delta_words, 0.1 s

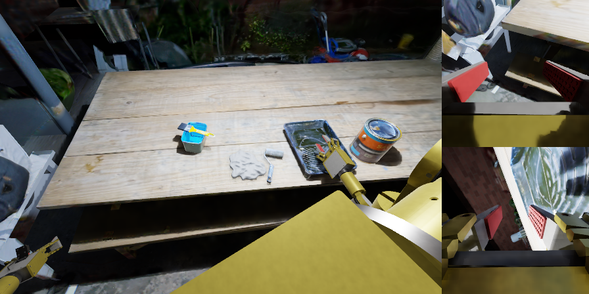R 470 735 657, -5 19 98, -34 92 -20, 45. L -646 805 222, -37 68 63, 87 3 48, 83. Base. Head -30 48. Camera 858, 0 76 65, 100 0 0

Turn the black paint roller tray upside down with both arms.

R right 24 down 6 near 58 tipnear 2 ccw 4 tipright 9 open 2 L right 0 B500500500 E500500
